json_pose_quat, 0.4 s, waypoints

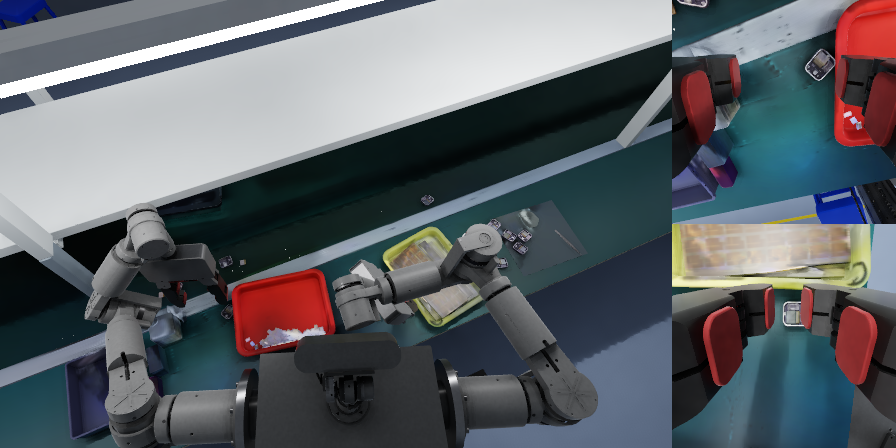R 356 -201 89, 24 -43 -87, -88 -48 -1, 46. L 377 426 122, -3 0 -100, -3 -100 0, 106. Camera -115 13 1293, 53 -1 -85, -5 -100 -2
{"right": {"position": [0.356, -0.201, 0.089], "rotation": [0.126, 0.832, -0.494, 0.219], "gripper": 0.046}, "left": {"position": [0.377, 0.426, 0.122], "rotation": [0.001, 1.000, -0.013, -0.013], "gripper": 0.106}}

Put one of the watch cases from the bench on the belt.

{"right": {"position": [0.351, -0.207, 0.071], "rotation": [0.127, 0.833, -0.493, 0.217], "gripper": 0.106}, "left": {"position": [0.379, 0.425, 0.123]}}
